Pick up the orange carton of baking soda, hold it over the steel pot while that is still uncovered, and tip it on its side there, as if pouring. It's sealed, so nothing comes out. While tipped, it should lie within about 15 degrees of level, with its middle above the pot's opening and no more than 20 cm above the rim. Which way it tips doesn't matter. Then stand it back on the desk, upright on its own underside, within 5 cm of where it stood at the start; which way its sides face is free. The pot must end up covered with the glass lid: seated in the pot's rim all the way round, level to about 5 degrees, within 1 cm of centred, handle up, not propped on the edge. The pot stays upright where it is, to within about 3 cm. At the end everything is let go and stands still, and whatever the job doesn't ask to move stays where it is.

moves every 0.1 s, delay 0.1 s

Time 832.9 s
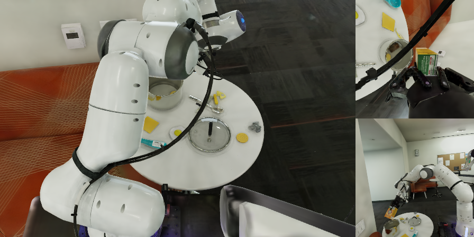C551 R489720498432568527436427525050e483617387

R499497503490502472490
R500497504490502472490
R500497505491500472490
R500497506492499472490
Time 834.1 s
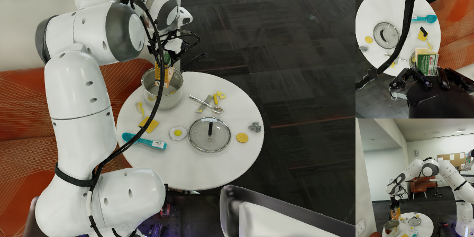C551 R490721485496600499403496526050e457606382

R511492467503485496490
R510491467504483497490
R511491464504481498490
R509491472504484498490
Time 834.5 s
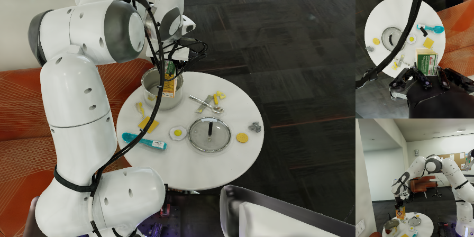C551 R494722473498600498401498514050e459599375

R509490471504484498490
R510489470505483498490
R513489467505481498490
R511489475505484498490
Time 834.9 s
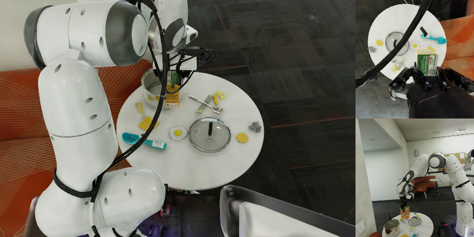C551 R496722460498600497400498500050e461594368

R512488474505484498490
R514488473505483498490
R516488469505482498490
R515487478505485498490
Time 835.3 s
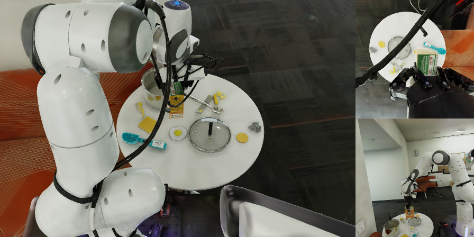C551 R499723448498600497401497486050e464589360

R515489477505485498490
R516490476506483498490
R518492472506482498490
R517492480506485498490
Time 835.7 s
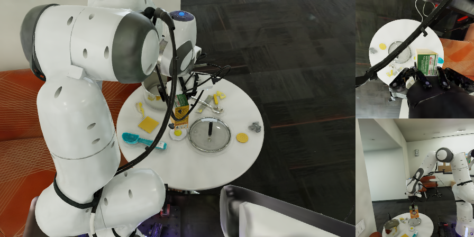C551 R501724436498600496404497473050e467586353

R517495480506485498490
R518499480506484498490
R519503477506482497490
R518501485506485497490
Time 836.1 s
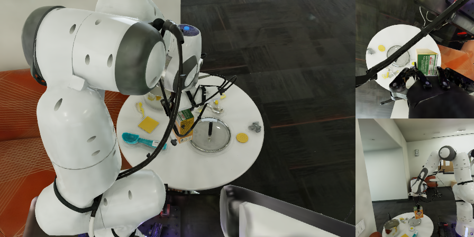C551 R504727425497600496408496460050e469584347

R518507488506485497490
R518513491506484497490
R520520490506482497490
R519516496505486497490
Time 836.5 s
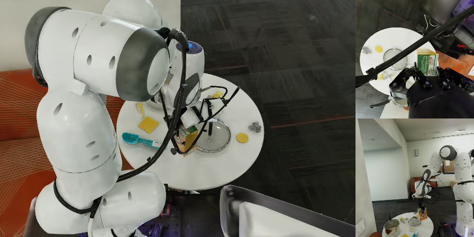C551 R505732415497600497415496447050e471583345

R519523502505488497490
R518529508505488497490
R518537511505488497490
R519532512504490496490
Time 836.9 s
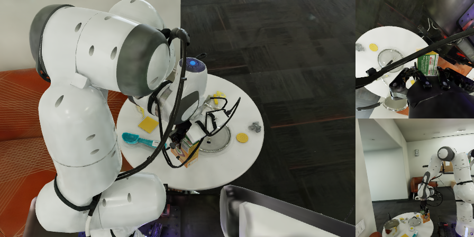C551 R506740409496600498422496438050e471585349

R519535515503493495490
R518533519503495496490
R517530523503497496490
R517528524503497497490
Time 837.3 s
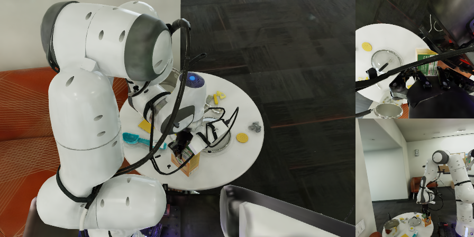C551 R507750406497600498425496434050e472589360

R517521525504498497490
R516518524504498497490
R515515524504498497490
R514513524504498497490
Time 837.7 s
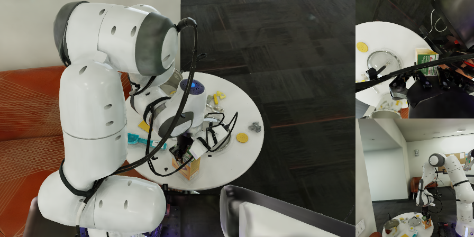C551 R507757406497600498426496433050e474594366

R513512523504499497490
R513512523504499497490
R513512522504499497490
R513512522504499498490
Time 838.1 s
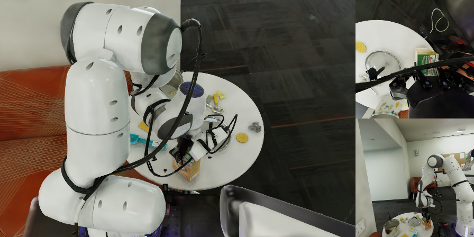C551 R508760407498600498426497433050e476596369

R513509522504499498490
R513506522504499498490
R512503522504499497490
R511502522504499497490
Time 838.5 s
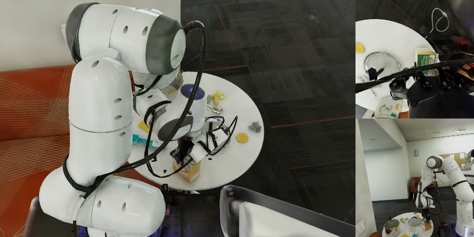C551 R508762407497600498426497433050e477598371

R511502521504499497490
R509502518503499498490
R507502511
R504502505
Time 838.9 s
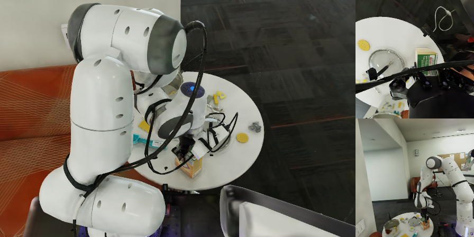C551 R510762411499600501427500432050e478599372

R502501501
hold
R500501498
R500501498
R500501498
R500501498
R500501498
R500501498
R500501498
R500501498
R500501498
R500501498
R500501498
R500501498
R500501498
R500501498
R500501498500500500524
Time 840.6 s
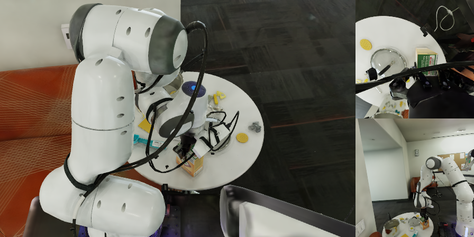C551 R511762413500600501427501432050e478599373

R500501498500500500524
R500501498500500500524
R498501498499500501518
R497499500500500501509
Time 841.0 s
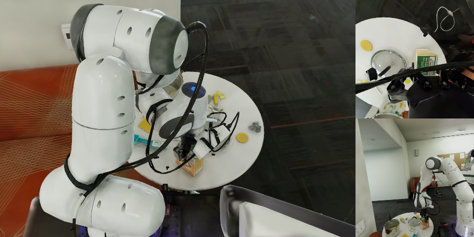C551 R512763412501600501427501432070e478600373

R497497502
R497497502
R498497502
R498497502
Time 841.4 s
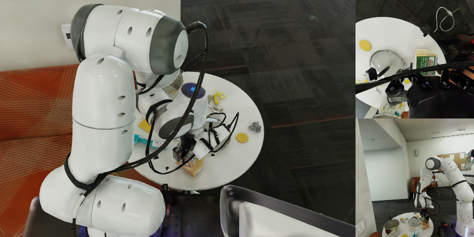C551 R511763412500600501427501432074e478600373

R499496501
R499496501
R499497501
R499484500
R498471499
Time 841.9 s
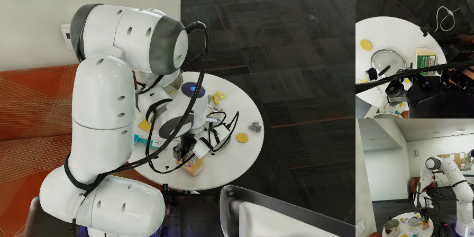C551 R511763413500600501427501432074e478599372

R501452501499503501500
R502437504499506500500
R505443513499513501500
R506456519500520501500
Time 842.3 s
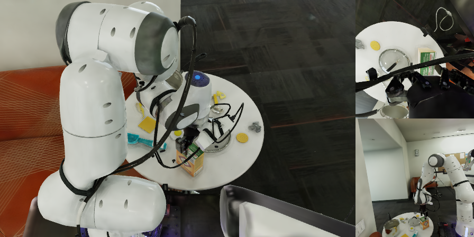C551 R514751415500600502424501434074e474593366

R512474524499525501493
R519488529498527500493
R524498534497528499488
R527504537496528498494
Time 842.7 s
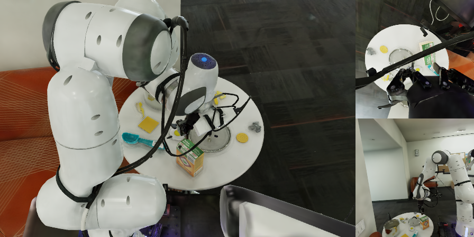C551 R516741422498600504411500454067e471589360

R529508539496529498488
R529511540496529498494
R529512539496528498490
R527512537496526498495
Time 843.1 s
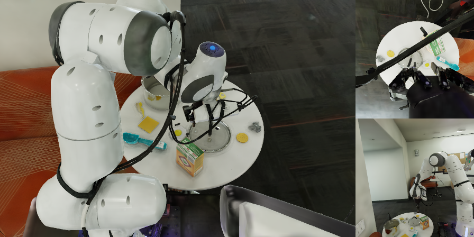C551 R522740432498600504402498481054e471593365

R523512531496521498495
R520511526496516498500
R518511522496512498500
R516510519497509498500
